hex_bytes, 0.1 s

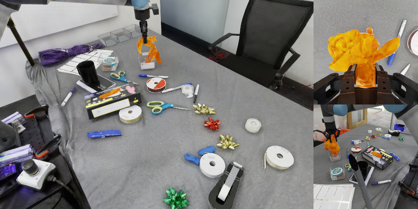R -86 438 995, 1 100 0, 11 0 -99, 28. Camera 614, -4 68 73, 100 5 0

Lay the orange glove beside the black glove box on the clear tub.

8017FF82E800800800CAA
